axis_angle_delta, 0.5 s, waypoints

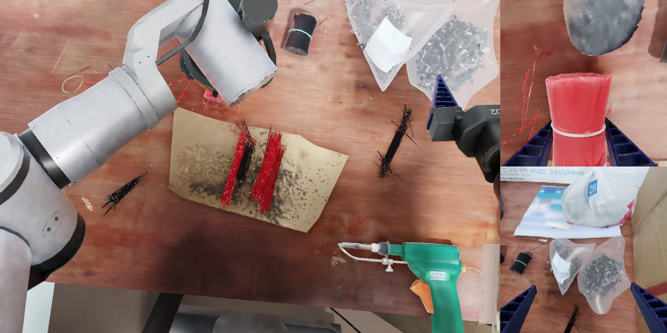R 436 -223 226, 80 12 -59, 15 -99 0, 103. L 457 89 21, 18 -1 -98, -7 -100 0, 53. Camera 237 55 867, 10 -2 -99, 11 -99 3

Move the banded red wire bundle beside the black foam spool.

right gripper: 6.3
left position: 0.1 0.0 -0.2; rotation: 0.57 0.47 0.67 0.1; gripper: 7.2
